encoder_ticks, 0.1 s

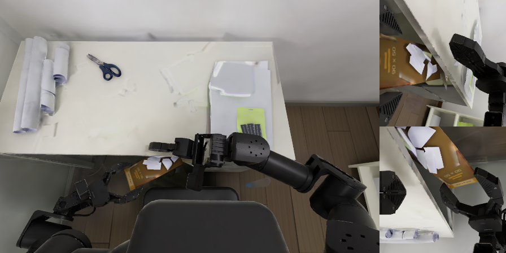R joints -26 -38 61 -119 51 -17 38, 286 146 40, 14 85 -51, 5 51 86, 0. L joints 60 36 17 -115 21 -19 -48, 190 206 -27, 47 -80 -38, -85 -53 5, 90. Camera 147 9 724, 30 0 -95, 1 -100 0
1756,1617,2738,699,2633,1852,2477,0,2730,2454,2241,741,2282,1832,1497,90

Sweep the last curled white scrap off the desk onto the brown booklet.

1776,1600,2725,678,2640,1883,2477,0,2722,2466,2246,757,2290,1820,1478,70
